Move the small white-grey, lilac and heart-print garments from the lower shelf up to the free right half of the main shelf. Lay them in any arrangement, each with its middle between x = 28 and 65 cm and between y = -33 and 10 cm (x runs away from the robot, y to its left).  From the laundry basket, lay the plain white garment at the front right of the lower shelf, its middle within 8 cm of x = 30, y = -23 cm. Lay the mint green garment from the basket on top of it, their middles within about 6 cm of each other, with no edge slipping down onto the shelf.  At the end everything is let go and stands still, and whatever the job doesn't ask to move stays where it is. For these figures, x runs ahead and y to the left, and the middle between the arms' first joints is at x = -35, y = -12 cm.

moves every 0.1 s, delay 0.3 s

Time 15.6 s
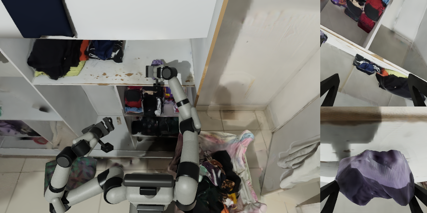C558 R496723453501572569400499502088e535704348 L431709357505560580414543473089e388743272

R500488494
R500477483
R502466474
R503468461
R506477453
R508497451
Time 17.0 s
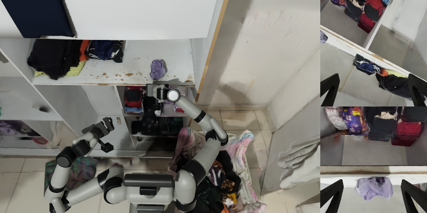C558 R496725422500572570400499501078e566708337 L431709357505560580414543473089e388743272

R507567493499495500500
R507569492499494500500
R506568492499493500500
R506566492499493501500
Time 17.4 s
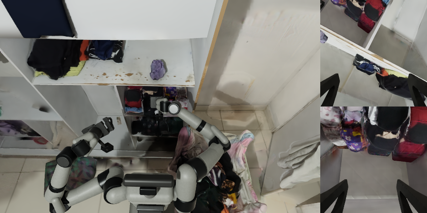C558 R499755420498572570400500497065e573723334 L431709357505560580414543473089e388743272

R506565494499494501500e503537488
R505560500499495500500e497536492
R503559504498496500500
R497543509499497500500
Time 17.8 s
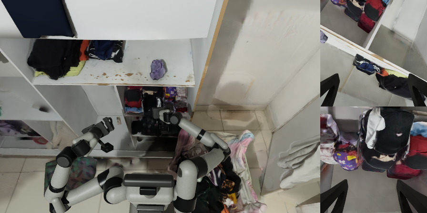C558 R501781417490571569401499487065e575736330 L431709357505560580414543473089e388743272

R493530511
R492518508
R494511505500498501500
R497504502
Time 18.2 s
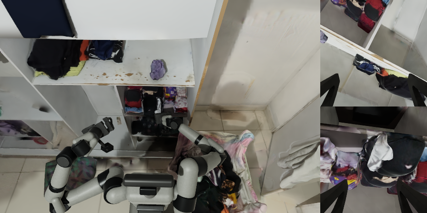C558 R504800420489572568401500483065e573746328 L431709357505560580414543473089e388743272

hold
hold
hold
R496507503499503501500
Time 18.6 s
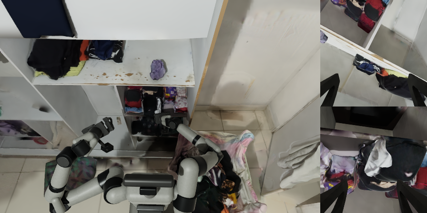C558 R502805422487572568402500481065e570749329 L431709357505560580414543473089e388743272

R493513507499505500500
R488523513500508500500
R486527519501509500500
R488528520499506500500
R491524520499503500500
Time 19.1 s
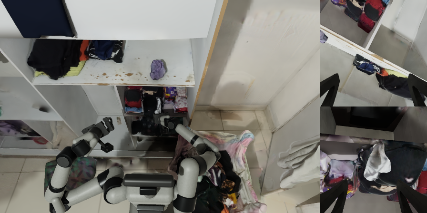C558 R501808423488573568401499484065e568751330 L431709357505560580414543473089e388743272

R495515519
R495510515
R495506511
R498504509
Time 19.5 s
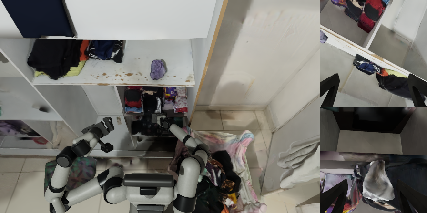C558 R498821431496573568400501493065e556757334 L431709357505560580414543473089e388743272

R498500506501500501460
R499497504501501500460
R500496503501501500460
R500496502500500500460
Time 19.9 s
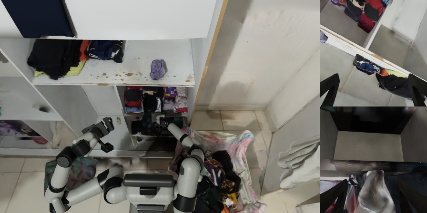C558 R497825434495573568400500493059e551758336 L431709357505560580414543473089e388743272

R501497502500500500460
R501497502500501500460
R501491501
R500485498
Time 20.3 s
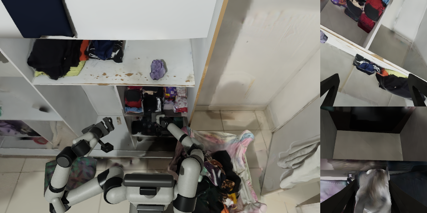C558 R496824435495573568400499493040e551758336 L431709357505560580414543473089e388743272

R500472495500499500461
R503463494500500499461
R503457494501500499461
R503457494
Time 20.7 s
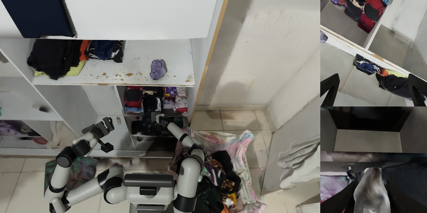C558 R496820435495573568400499493039e552757336 L431709357505560580414543473089e388743272

R504464494
R504469495
R503479497
R503487498
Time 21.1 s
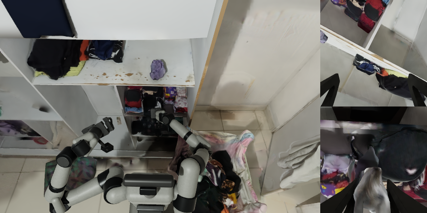C558 R496804432494572569400499493039e559752336 L431709357505560580414543473089e388743272

R503495498
R502498498
R502499500
hold
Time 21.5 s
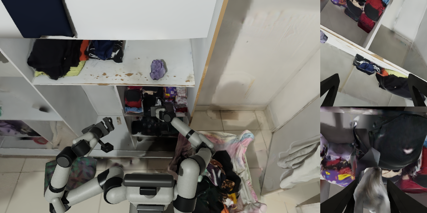C558 R496797431495572569400499493039e561749336 L431709357505560580414543473089e388743272

hold
hold
R499494495
R498487490
R496472479501498500490
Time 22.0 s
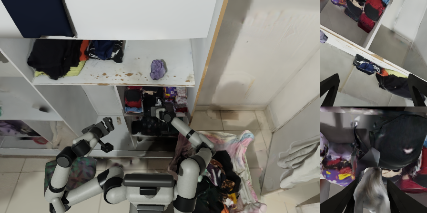C558 R496796431495572569400499493039e562749335 L431709357505560580414543473089e388743272

R495463472502498500490
R494454465503498500490
R495452462503498500490
R494448462504498500490
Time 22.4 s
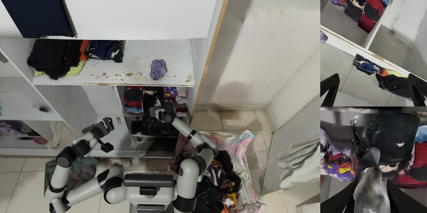C558 R495789425494572569400499492039e565747334 L431709357505560580414543473089e388743272

R495448464503499500490
R493445471504499500490e509478499
R492440478505500500490e505473503
R490438485505500501490
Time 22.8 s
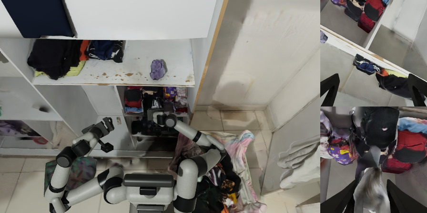C558 R491769409491569572401499489039e573740331 L431709357505560580414543473089e388743272

R488434490506500501490
R488432497506500501490
R484433497506499501490e491448505
R484434504506500501490e487444503
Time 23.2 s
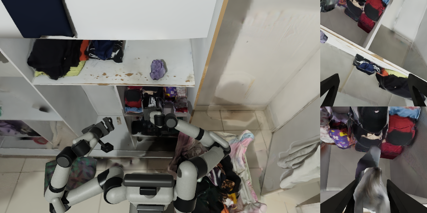C558 R488746401491565575401500488039e574728332 L431709357505560580414543473089e388743272

R487434512506501501490
R486442522504500501490
R483447527504499501490e473465507
R481463537503499501490e468472509
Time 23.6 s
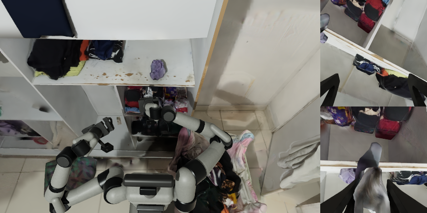C558 R483719401491559580401500489039e570710334 L431709357505560580414543473089e388743272

R480474544502498500490
R479493553
R479501558
R478506555
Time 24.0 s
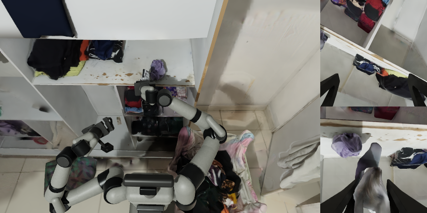C558 R479700415491555583401500490039e559699338 L431709357505560580414543473089e388743272

R477509549499498501490
R480519534495498500490
R483525523493498499490
R487530511492498499490
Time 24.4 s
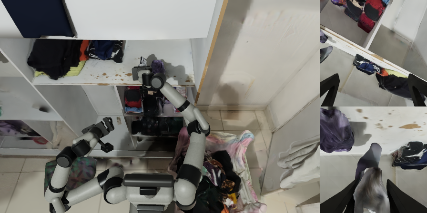C558 R474701439492555583401500490038e542698344 L431709357505560580414543473089e388743272

R489533504492498500490
R492532500493498500490
R497531501495499500490
R499525501497500500490
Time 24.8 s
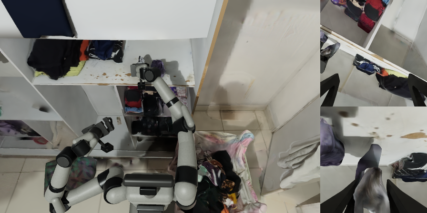C558 R470711448492563577401500489038e527697346 L431709357505560580414543473089e388743272

R499519501
R498509501500500500529
R500504500500500500529
R501503501500500500527e501506502
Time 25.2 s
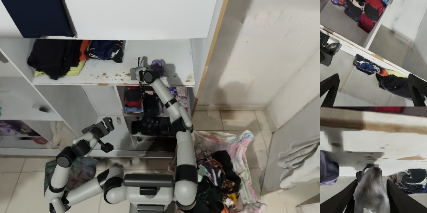C558 R469720448491567573401500488038e525699346 L431709357505560580414543473089e388743272

R501503501500500500508
R502505501
R500504500
hold
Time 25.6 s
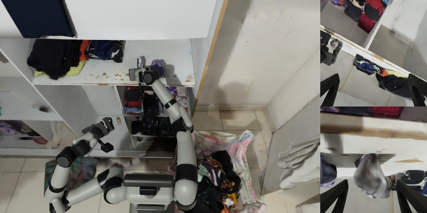C558 R468721448491567574401499488065e526701347 L431709357505560580414543473089e388743272

hold
hold
hold
hold
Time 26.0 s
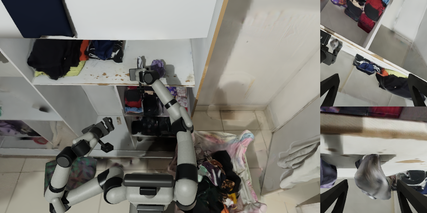C558 R468721448490567574401499488065e526701347 L431709357505560580414543473089e388743272

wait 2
R501495494
R502490488
R502483475
R505481467
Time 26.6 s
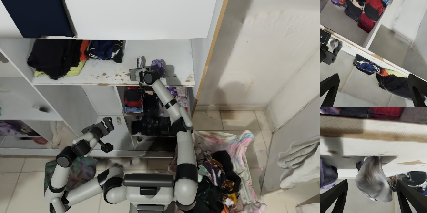C558 R468722448491567574401499488065e527702347 L431709357505560580414543473089e388743272

R508488460
R511496458
R522516466
R531528475
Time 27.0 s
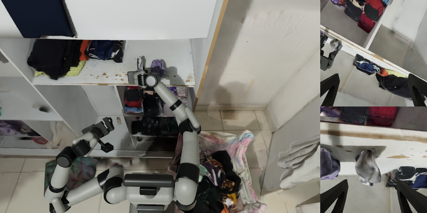C558 R468715436490567574401500487065e537703347 L431709357505560580414543473089e388743272

R543543487498502500506
R548550493498502500506
R549552496499502501506
R547553495499502501500
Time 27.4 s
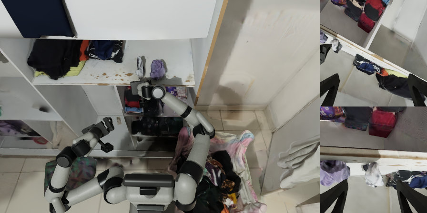C558 R475721423490566574401500486066e554708343 L431709357505560580414543473089e388743272

R545554499497507502500
R543556502496511502500e524532483
R537556505496515503500e514535488
R533558506495518503500
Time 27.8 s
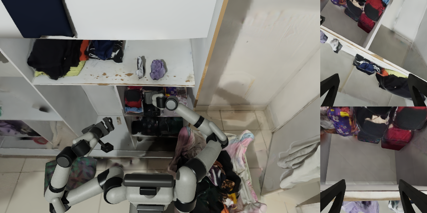C558 R493740421493567574400500490071e569718336 L431709357505560580414543473089e388743272

R534557509494521503500
R533559509493522504500
R534561511493523503500
R530560510494522503500
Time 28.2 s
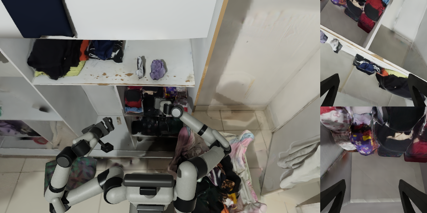C558 R508762423506571571401496511071e575731332 L431709357505560580414543473089e388743272

R525555512495518503500
R523552514496515503500
R516540515498509503500
R509530514499505503500
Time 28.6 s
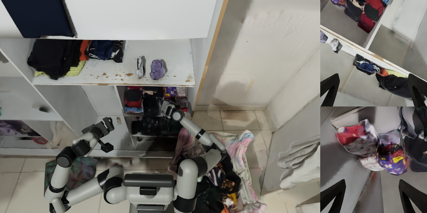C558 R522785428524577560409495542071e573741331 L431709357505560580414543473089e388743272

R504516512500503502500
R501508509
R497503505
R498501502
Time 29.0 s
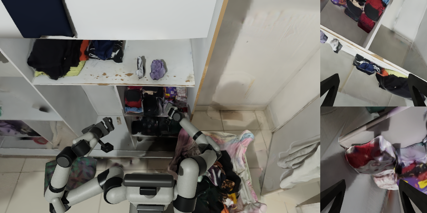C558 R530802432530580553415497553071e568748332 L431709357505560580414543473089e388743272

R499499502
R499499502
R499498502
R499498502
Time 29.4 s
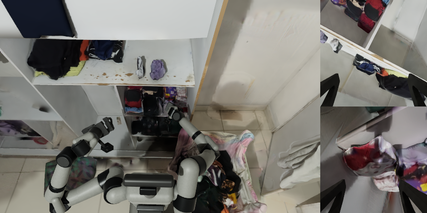C558 R530803433530580553416496554071e567749333 L431709357505560580414543473089e388743272

hold
hold
hold
R502505504
R504510508
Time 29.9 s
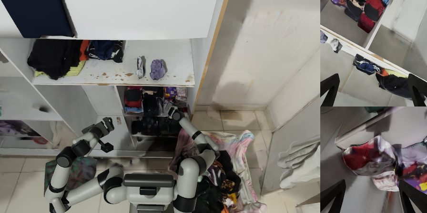C558 R530803433529580553416495553071e566749333 L431709357505560580414543473089e388743272

R509522516501501499500
R509530522
R507532519
R504527516
R501518513
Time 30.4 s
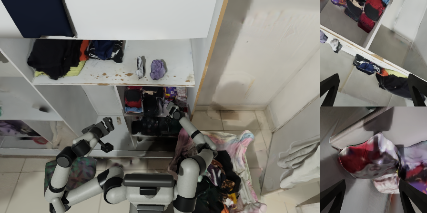C558 R533808439530578554416494555071e563750334 L431709357505560580414543473089e388743272

R501514510
R499507509
R499504507
R498501504500500500460
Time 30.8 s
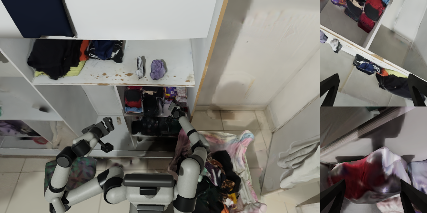C558 R537819444530579553417495555071e555752338 L431709357505560580414543473089e388743272

R499499502500500500460
R499499501500499500460
R501499501500500500460
R501498501500500499460
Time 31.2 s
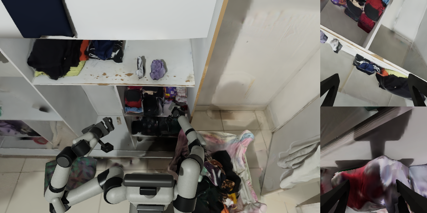C558 R537821446530579553417494555056e551752340 L431709357505560580414543473089e388743272

R501498501501500499460
R500498500501500499460
R500499500500500500460
R499493499
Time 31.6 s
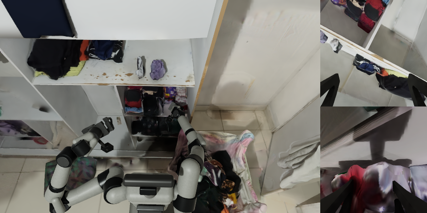C558 R537822446530579553417494555049e551752340 L431709357505560580414543473089e388743272

R500487497
R500472495
R500464492
R500457492
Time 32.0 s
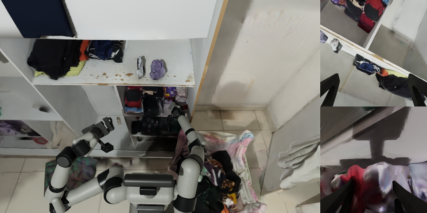C558 R536820447529579554417494555049e552751340 L431709357505560580414543473089e388743272

R500457492
R500464492e515494495
R499470493e510496496
R499481495
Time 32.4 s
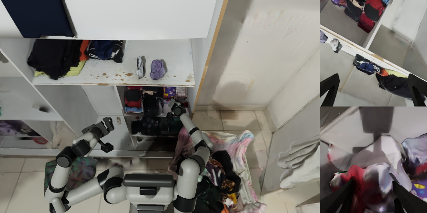C558 R535805444529579554417493555049e560748337 L431709357505560580414543473089e388743272

R501491495499500499460
R502496497499500499460
R501497499500500500460
hold
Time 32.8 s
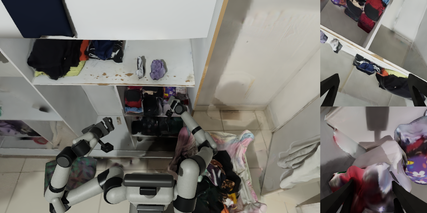C558 R534795442529579554416493555048e564746336 L431709357505560580414543473089e388743272

hold
hold
hold
R499496493500499499490
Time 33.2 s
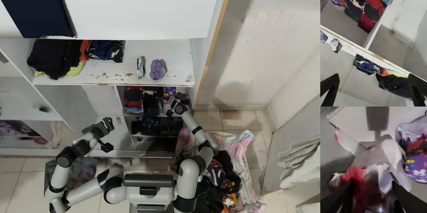C558 R534794442530579554416494555048e564746336 L431709357505560580414543473089e388743272

R497491487
R494479475500496498490
R492472465501494498490
R492466457501494497490
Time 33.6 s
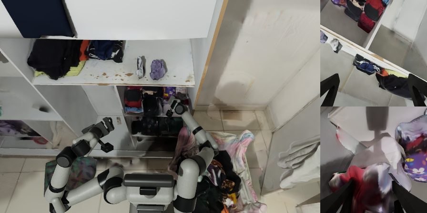C558 R534793441529579554416494554048e565746336 L431709357505560580414543473089e388743272

R495465454501495496490
R493462453501494496490
R492460453501493496490
R494454461502494497490
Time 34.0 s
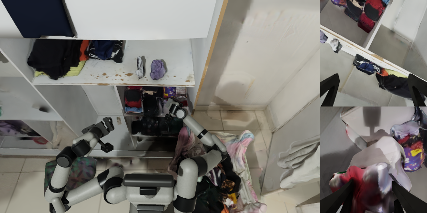C558 R528779426526577559411495546048e575740329 L431709357505560580414543473089e388743272

R495451468502496497490e515451487
R497444479501498498490e508446492
R497434487502499498490
R498430497503500499490
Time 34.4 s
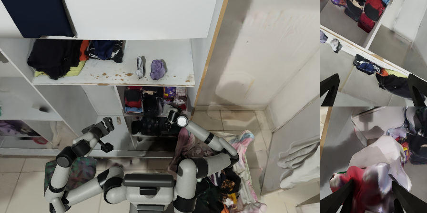C558 R523765410523576561407498537048e584732322 L431709357505560580414543473089e388743272

R496435497502498499490e494456496
R498435505503496498490e492455494
R501430512506495498490
R500435518507492499490
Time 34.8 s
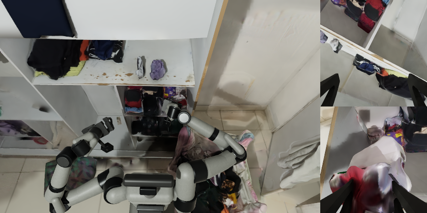C558 R521739403522575562406499535048e585712320 L431709357505560580414543473089e388743272

R498439521507490499490
R500454530505492499490e483478507
R500462538505493500490e478481512
R501477548504495499490
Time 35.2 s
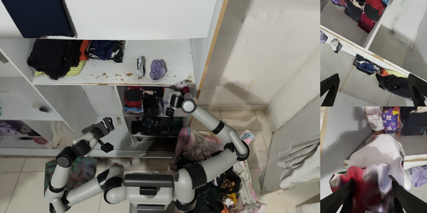C558 R523714408520570569404501527048e581699320 L431709357505560580414543473089e388743272

R500490555504497500490
R498503559502498501490
R497509559
R497517550
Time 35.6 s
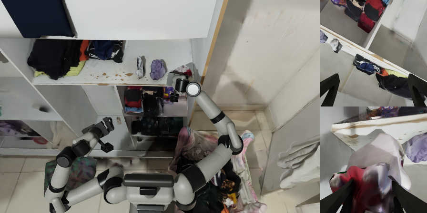C558 R526701424516565574402501521048e573694326 L431709357505560580414543473089e388743272

R494521539498498501490
R492526524496498501490
R492529514495499502490
R493528506496498501460
